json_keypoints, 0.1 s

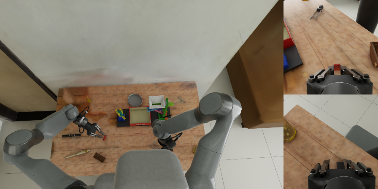R 210 -201 70, -28 -22 -93, -63 78 0, 39. L 342 224 45, -36 -63 -69, -87 49 1, 17. Camera 48 -18 1272, 44 -2 -90, -4 -100 0
{"right": {"points": [243.1, -174.3, 182.2, 228.5, -223.9, 69.9, 191.3, -178.2, 70.0]}, "left": {"points": [385.6, 299.7, 127.1, 326.0, 233.4, 44.7, 358.4, 215.1, 44.4]}}

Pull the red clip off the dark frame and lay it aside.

{"right": {"points": [245.1, -167.4, 181.6, 232.9, -218.0, 69.4, 194.2, -172.1, 69.0]}, "left": {"points": [384.8, 300.2, 124.2, 332.3, 230.0, 41.6, 349.6, 220.1, 41.4]}}
